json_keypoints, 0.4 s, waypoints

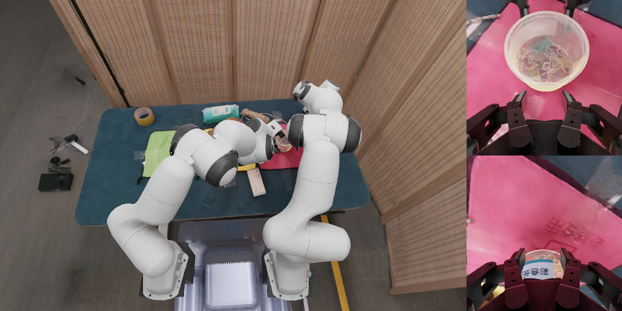R 605 -349 32, -25 41 -88, -84 -53 -1, 50. L 539 -242 28, 26 -40 -88, -84 -55 0, 50. Camera -190 -37 1149, 52 1 -86, 0 -100 -1
{"right": {"points": [635.4, -398.6, 137.0, 634.8, -330.6, 32.2, 575.8, -367.9, 31.6]}, "left": {"points": [508.0, -194.5, 134.0, 509.7, -261.4, 28.4, 568.2, -223.2, 28.3]}}

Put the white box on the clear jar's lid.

{"right": {"points": [617.9, -380.2, 213.0, 621.3, -303.9, 106.7, 543.1, -373.7, 105.7]}, "left": {"points": [491.4, -140.5, 222.0, 497.0, -204.1, 116.1, 547.0, -171.4, 116.0]}}
